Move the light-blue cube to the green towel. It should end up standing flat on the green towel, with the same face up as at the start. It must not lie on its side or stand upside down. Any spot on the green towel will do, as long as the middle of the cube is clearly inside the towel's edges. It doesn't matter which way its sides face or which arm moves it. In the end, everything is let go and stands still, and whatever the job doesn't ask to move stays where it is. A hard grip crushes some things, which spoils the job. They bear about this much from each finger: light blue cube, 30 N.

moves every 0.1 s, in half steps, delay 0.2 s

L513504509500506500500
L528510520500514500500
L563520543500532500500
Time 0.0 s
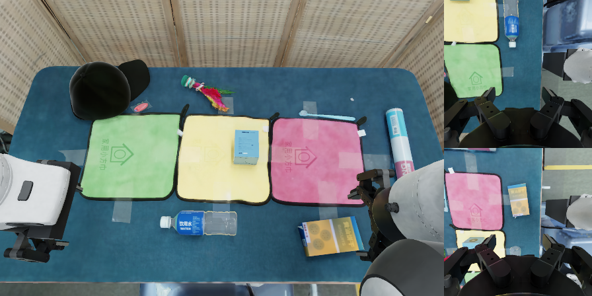C568 R556613261500600500496500400085e553529142 L432614265499600498496498400085e428529148

L593532564500546500500
L624546587499560499500
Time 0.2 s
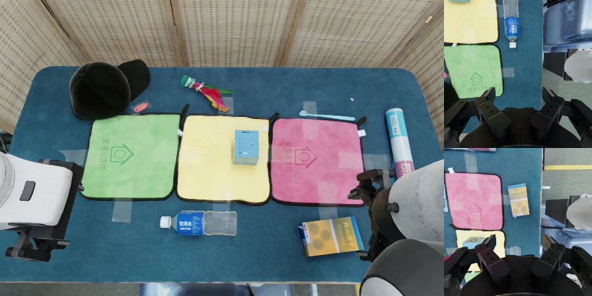C568 R556613261500600500496500400085e553529142 L434614266499600499491499400085e428529149

L641556600496568499500
L649564610494574497500
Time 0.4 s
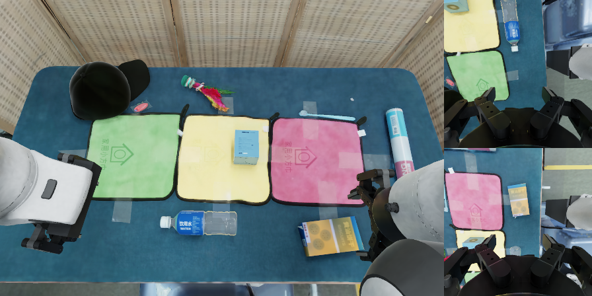C568 R556613261500600500496500400085e553529142 L441616271498600501478501403085e427526154

L652568615493576499500
L652570618491576498500
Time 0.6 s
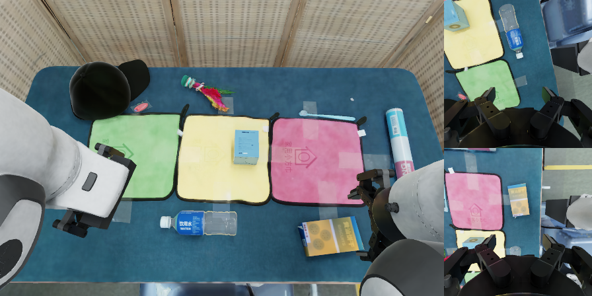C568 R556613261500600500496500400085e553529142 L452619277498600502461501408085e427523164

L652570618493576499500
L652572618494576497500
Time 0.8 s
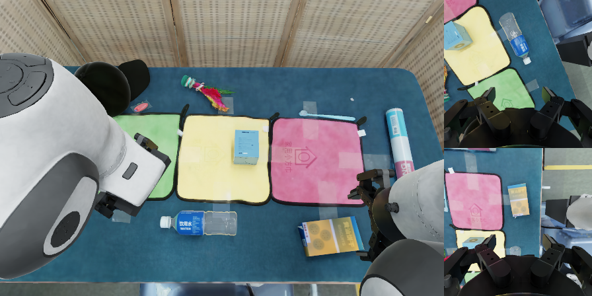C568 R556613261500600500496500400085e553529142 L462623285498600502444500417085e429521176

L651574619494576497500
L648578620496576499500
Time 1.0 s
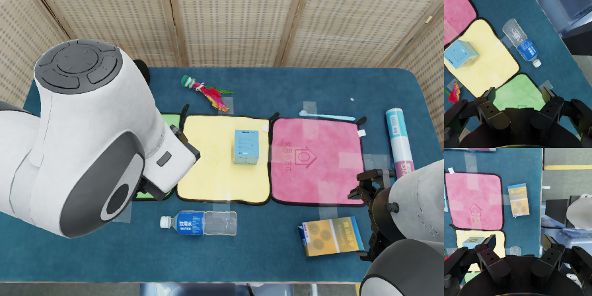C568 R556613261500600500496500400085e553529142 L473628292499600502429500429085e433521188

L645582620497576500500
L644588618499576501500
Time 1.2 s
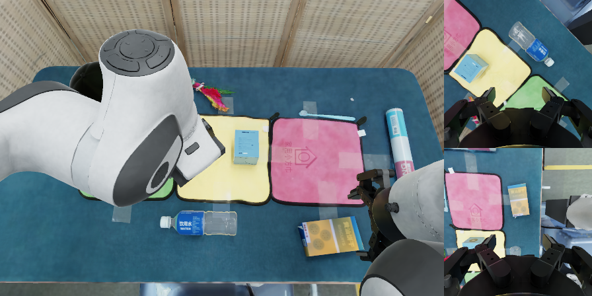C568 R556613261500600500496500400085e553529142 L484632299500600501417500444085e437523199

L642594617499578501500
L630598609497572500500
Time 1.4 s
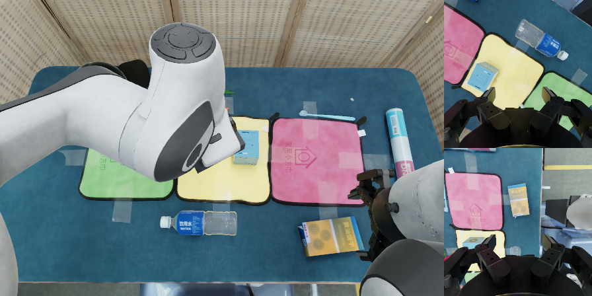C568 R556613261500600500496500400085e553529142 L494637306500600501408500460085e442526210

L619602601497568500500
L591600582499552501500
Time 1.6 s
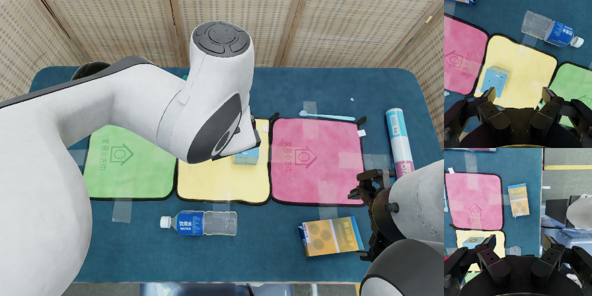C568 R556613261500600500496500400085e553529142 L504643313500600501402500478085e446531220

L567598566500540500500
L542580546500526500500
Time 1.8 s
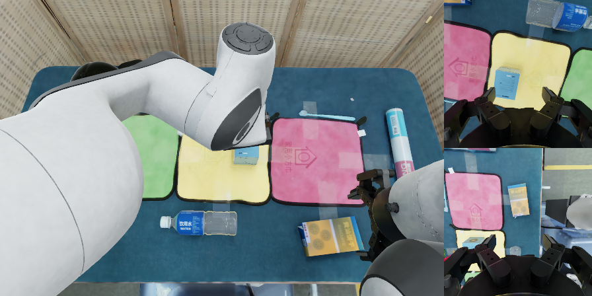C568 R556613261500600500496500400085e553529142 L511650318500600500400500493085e450537228

L526562531500516500500
L515538522501510501500
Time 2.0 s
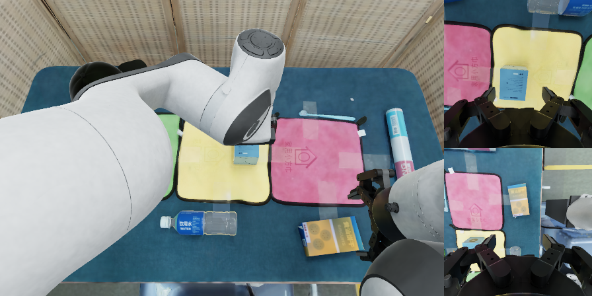C568 R556613261500600500496500400085e553529142 L514657321500600499400500499085e453541233

L511518518503506500500
L509508514503506500500
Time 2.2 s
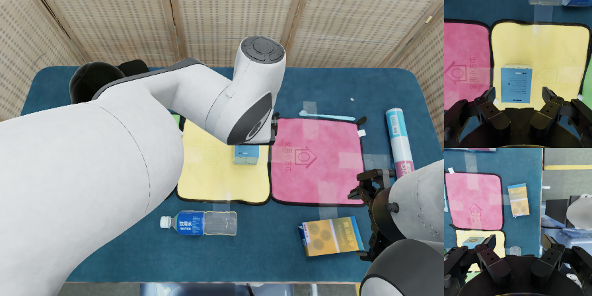C568 R556613261500600500496500400085e553529142 L515661322500600499400500501085e454544236

L509504511
L508506510
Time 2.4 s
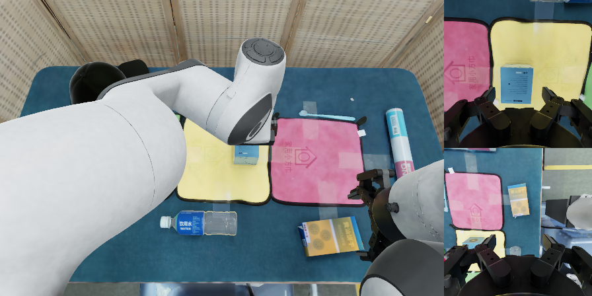C568 R556613261500600500496500400085e553529142 L515661323500600499400500501085e454544236

L506506508
L507508507
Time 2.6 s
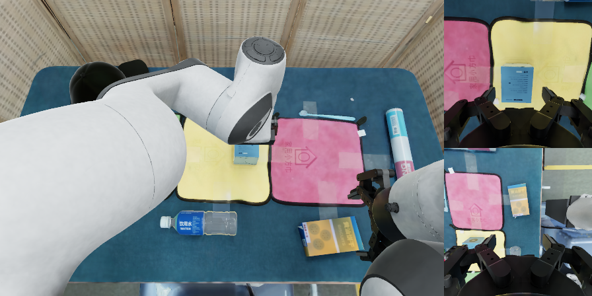C568 R556613261500600500496500400085e553529142 L515661323500600499400500502085e454544236

L506508505
L504506504
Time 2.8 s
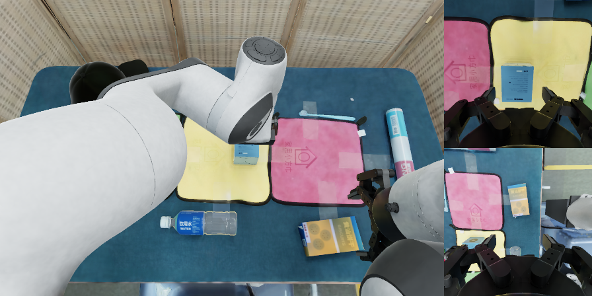C568 R556613261500600500496500400085e553529142 L516661323500600500400500503085e454545237

L501502501
L499500501
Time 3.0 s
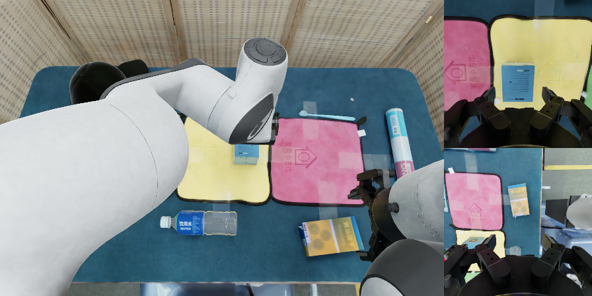C568 R556613261500600500496500400085e553529142 L516662324500600500400500504085e454545237

hold
hold
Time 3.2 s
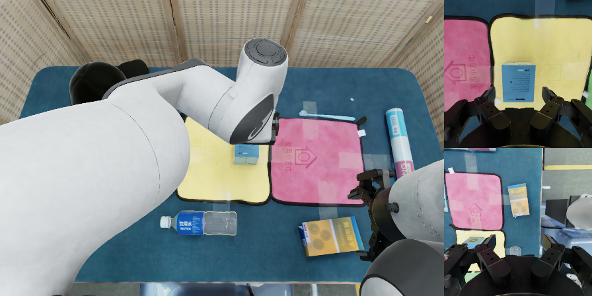C568 R556613261500600500496500400085e553529142 L516662324500600500400500504085e455546237

L500506500
L504514501500502500500
L504530501
L504542501
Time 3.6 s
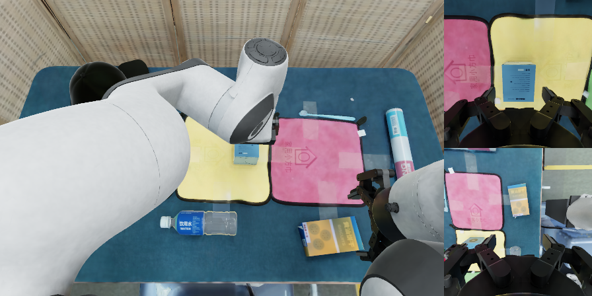C568 R556613261500600500496500400085e553529142 L516662324500600500400500504085e455546237

L504552501
L503556500
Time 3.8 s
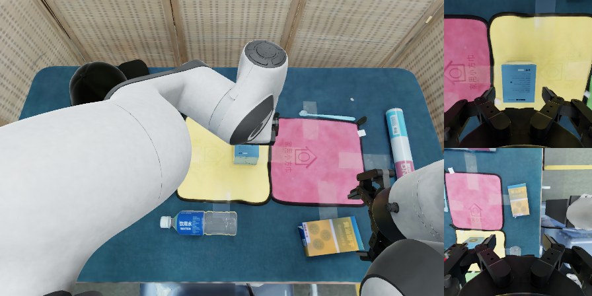C568 R556613261500600500496500400085e553529142 L517665324500600500400500505085e455547238

L501556501
L501554501
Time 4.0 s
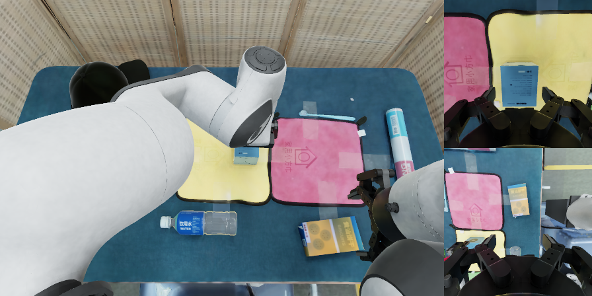C568 R556613261500600500496500400085e553529142 L517669324500600500400500505085e455548240

L500544503
L499534504
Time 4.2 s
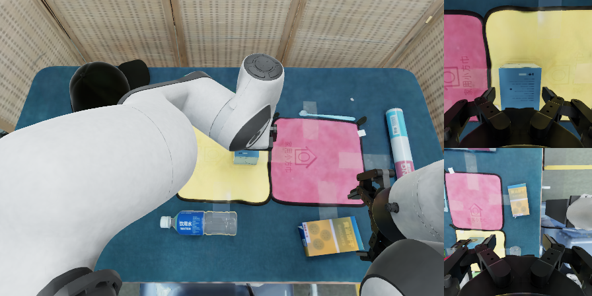C568 R556613261500600500496500400085e553529142 L517673324500600499400500506085e456550241

L499522504501498501483
L497512506501498501483
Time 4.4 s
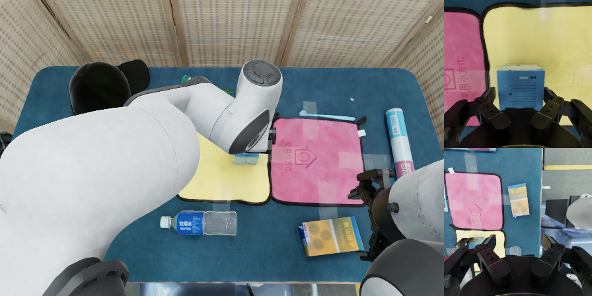C568 R556613261500600500496500400085e553529142 L517676323500600499400500506085e456552242

L497502506501498501486
L499496504
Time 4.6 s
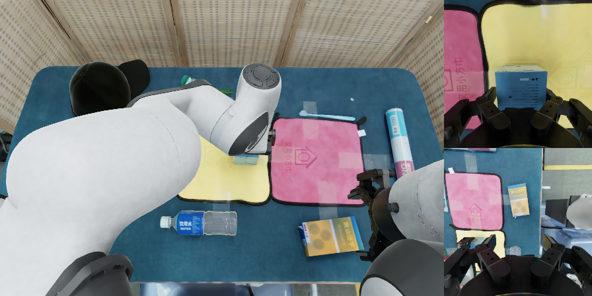C568 R556613261500600500496500400085e553529142 L517677323500600499400500506072e457553243

L499486504
L497478503
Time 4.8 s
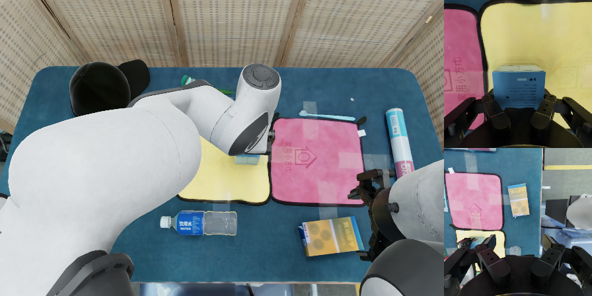C568 R556613261500600500496500400085e553529142 L517677324500600499400500506068e457553243

L496460502
L493442499
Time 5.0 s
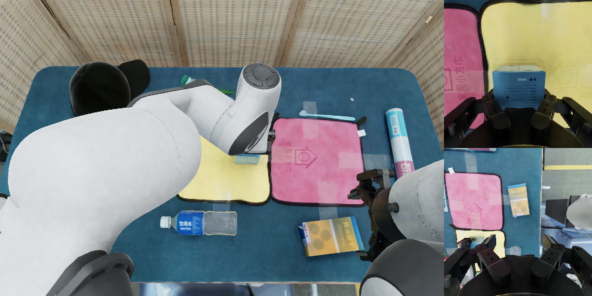C568 R556613261500600500496500400085e553529142 L517677324501600500400501506068e457553243

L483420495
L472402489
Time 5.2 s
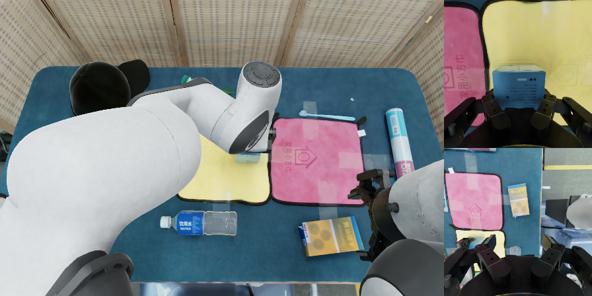C568 R556613261500600500496500400085e553529142 L518675325501600501400501506068e457552242

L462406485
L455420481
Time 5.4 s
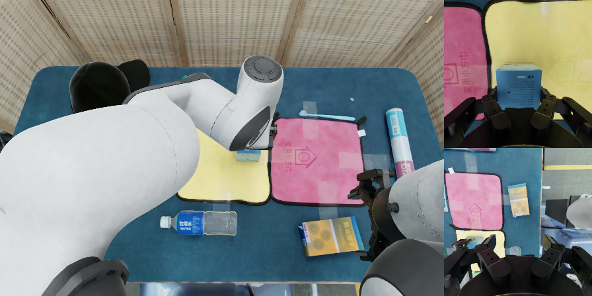C568 R556613261500600500496500400085e553529142 L518671326501600502400501506068e456551241

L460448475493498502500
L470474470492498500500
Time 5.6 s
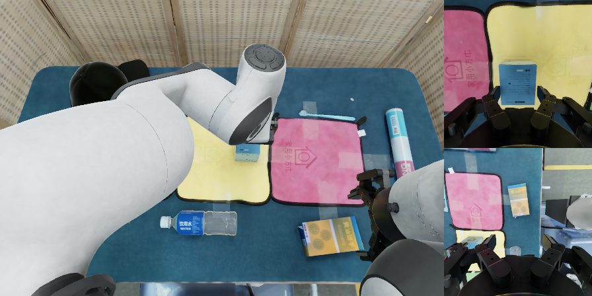C568 R556613261500600500496500400085e553529142 L516663328500600503400500506068e454547239

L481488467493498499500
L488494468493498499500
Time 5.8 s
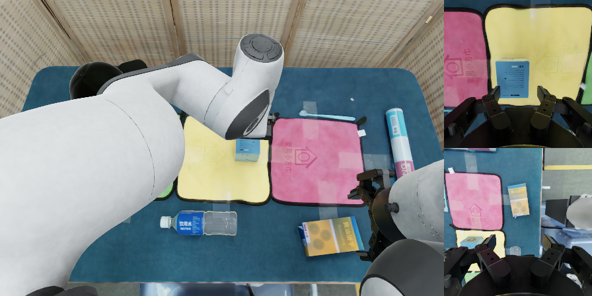C568 R556613261500600500496500400085e553529142 L513660328499600503400499506068e453546238

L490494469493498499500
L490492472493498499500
